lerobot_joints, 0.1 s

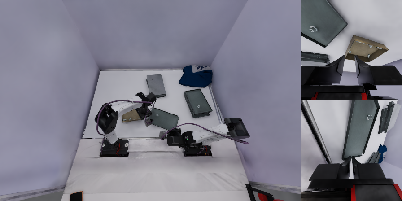R joints 94 62 18 -24 42 -10, 108 -139 41, 65 33 -69, 74 -4 67, 6. L joints -47 98 72 -65 -1 104, 238 106 89, -1 2 -100, -49 87 2, 37. Camera -167 40 969, 50 -1 -87, -1 -100 0
{"right_j1.pos": 93.5, "right_j2.pos": 61.7, "right_j3.pos": 18.3, "right_j4.pos": -24.1, "right_j5.pos": 42.3, "right_j6.pos": -10.1, "right_grip.pos": 6, "left_j1.pos": -47.0, "left_j2.pos": 98.0, "left_j3.pos": 71.9, "left_j4.pos": -65.1, "left_j5.pos": -1.0, "left_j6.pos": 103.5, "left_grip.pos": 41}

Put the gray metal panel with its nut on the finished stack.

{"right_j1.pos": 86.5, "right_j2.pos": 61.7, "right_j3.pos": 23.8, "right_j4.pos": -22.2, "right_j5.pos": 35.5, "right_j6.pos": -14.5, "right_grip.pos": 15, "left_j1.pos": -41.0, "left_j2.pos": 89.7, "left_j3.pos": 67.5, "left_j4.pos": -68.9, "left_j5.pos": -0.9, "left_j6.pos": 101.4, "left_grip.pos": 42}
